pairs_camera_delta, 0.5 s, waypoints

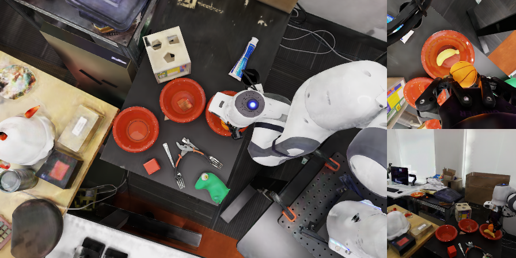R 128 -24 1046, -1 10 99, 28 96 -9, 54. Camera 1144, 1 -11 -99

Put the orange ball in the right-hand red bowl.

position x=-11 y=-23 z=+60 rotation rx=-0.2 ry=-0.6 rz=-9.1 grip=-40
